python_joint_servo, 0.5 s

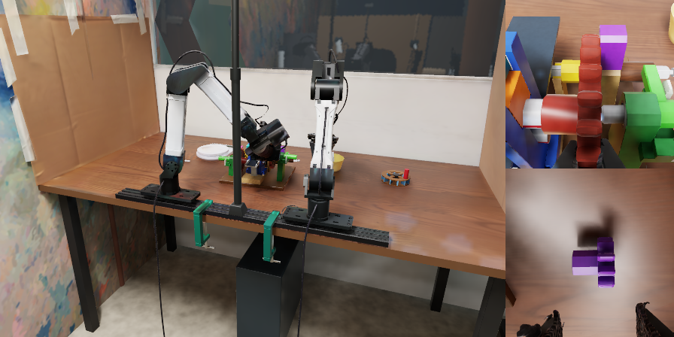R joints 7 112 88 -76 -5 10, 321 -192 108, -20 6 -98, -7 -100 -5, 36. L joints -68 97 48 -7 -56 -52, 268 -19 124, 89 4 -46, 5 -100 0, 11. Camera -982 -405 575, 88 32 -36, 34 -94 0
right.servo_j([0.131, 1.957, 1.527, -1.318, -0.095, 0.174])
right.gripper.move(0.036)
left.servo_j([-1.179, 1.696, 0.838, -0.125, -0.986, -0.905])
left.gripper.move(0.011)

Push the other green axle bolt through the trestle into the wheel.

right.servo_j([0.134, 1.962, 1.507, -1.315, -0.056, 0.171])
right.gripper.move(0.037)
left.gripper.move(0.000)
